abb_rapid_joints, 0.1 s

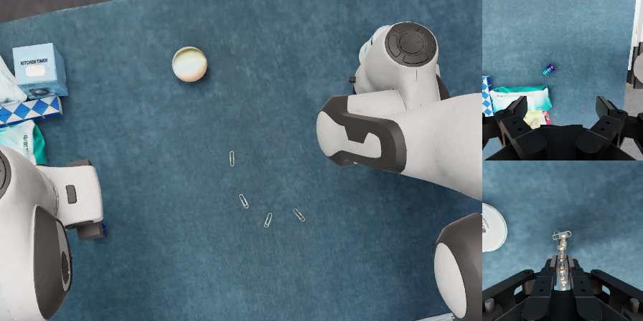R joints 0 12 -1 -146 4 159 56, 460 -260 54, 3 2 -100, -96 28 -2, 11. L joints 0 -40 -1 -153 1 113 46, 332 247 301, -1 2 -100, -100 3 1, 85. Camera 156 35 1248, 22 -5 -97, -23 -97 0
T_ROB_R: MoveAbsJ [-0.1,11.5,-1.2,-146.2,4.0,159.3,56.5], vmax, fine, tool0;
T_ROB_R: g_MoveTo 11.5;
T_ROB_L: MoveAbsJ [-0.4,-39.9,-0.6,-153.0,0.6,112.7,45.5], vmax, fine, tool0;
T_ROB_L: g_MoveTo 85.0;

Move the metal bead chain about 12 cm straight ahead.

T_ROB_R: MoveAbsJ [-1.3,13.1,-2.4,-144.5,2.9,157.6,55.1], vmax, fine, tool0;
T_ROB_R: g_MoveTo 0.0;
